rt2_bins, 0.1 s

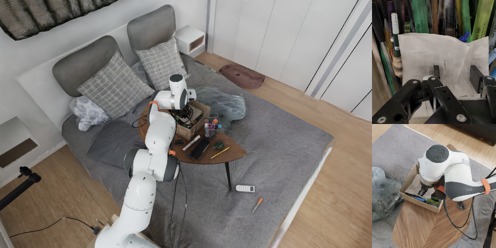R 779 240 73, 20 -3 -98, 11 99 -1, 46. Camera -7 -262 1094, 54 34 -77, 53 -85 0

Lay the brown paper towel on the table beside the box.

0 128 128 128 128 128 128 137
